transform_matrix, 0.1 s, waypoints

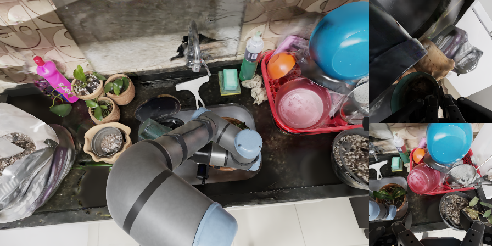R 373 -373 414, 45 -3 -89, 0 -100 3, 87. L 418 146 115, 13 99 1, -79 10 61, 7. Camera 154 6 895, 41 7 -91, 3 -100 -7
right matrix: 0.895 -0.004 0.446 0.373 0.008 -1.000 -0.025 -0.373 0.446 0.026 -0.894 0.414; gripper: 0.087
left matrix: -0.601 -0.789 0.129 0.418 0.087 0.096 0.992 0.146 -0.795 0.607 0.011 0.115; gripper: 0.007

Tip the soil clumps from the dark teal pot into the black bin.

left matrix: -0.599 -0.790 0.130 0.417 0.102 0.086 0.991 0.144 -0.794 0.607 0.029 0.114; gripper: 0.000
